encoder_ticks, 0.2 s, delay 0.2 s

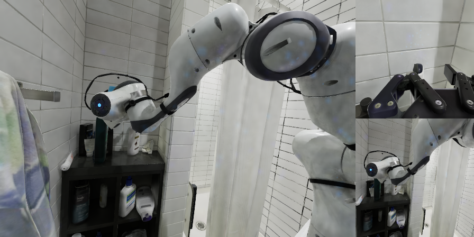R joints 72 36 -40 -92 -75 121 -61, 708 319 536, 83 -55 -9, -55 -84 1, 55. Camera -23 520 583, 84 -54 -7, -53 -84 10
2865,2461,1596,1005,1194,3421,1358,55

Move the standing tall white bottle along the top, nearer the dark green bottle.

2892,2437,1590,965,1186,3394,1375,55
